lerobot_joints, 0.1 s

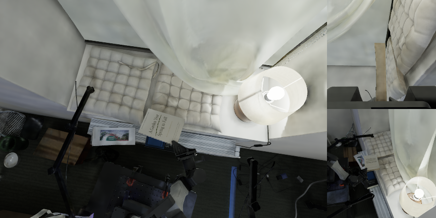R joints -34 123 51 59 -68 73, 419 -77 158, 82 56 -9, -3 -11 -99, 21. Camera 364 -45 1046, 22 8 -97, 33 -95 0
{"j1.pos": -34.4, "j2.pos": 123.0, "j3.pos": 50.9, "j4.pos": 59.0, "j5.pos": -68.3, "j6.pos": 73.4, "grip.pos": 29}

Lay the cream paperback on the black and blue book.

{"j1.pos": -38.5, "j2.pos": 129.6, "j3.pos": 57.1, "j4.pos": 40.5, "j5.pos": -78.5, "j6.pos": 58.3, "grip.pos": 0}
